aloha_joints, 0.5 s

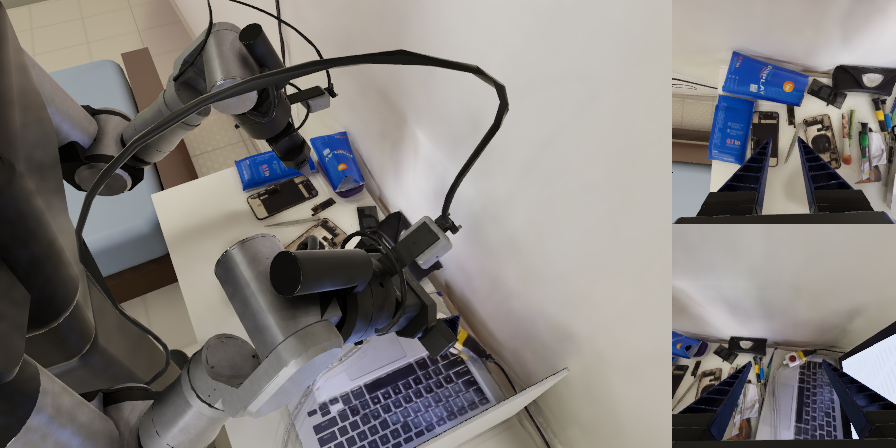R joints -11 -7 -7 -137 -14 88 -92, 438 -220 224, 79 12 -60, 13 -99 -3, 103. L joints -25 1 -8 -115 -6 109 69, 404 144 128, 41 3 -91, 11 -99 2, 39. Camera 200 -414 761, 26 52 -81, 90 -44 0
[-0.443, 0.011, -0.135, -2.007, -0.097, 1.895, 1.210, 0.38, -0.193, -0.121, -0.121, -2.395, -0.251, 1.536, -1.601, 1.00]

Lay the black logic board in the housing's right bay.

[-0.499, 0.026, -0.196, -1.653, -0.043, 1.737, 1.050, 0.28, -0.193, -0.121, -0.121, -2.395, -0.251, 1.536, -1.601, 1.00]
